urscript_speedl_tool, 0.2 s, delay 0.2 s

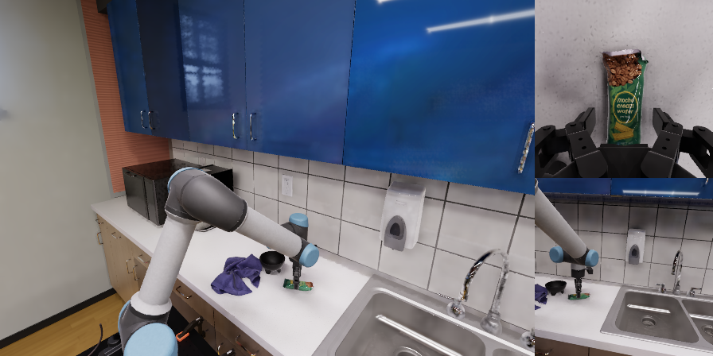R 126 720 934, 0 100 1, -17 1 -99, 64. Camera 751, 0 27 96, 100 0 0

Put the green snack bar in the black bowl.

speedl(in_tool([0.000, 0.003, 0.007, 0.00, 0.00, 0.00]), a=5)
rq_move(62)
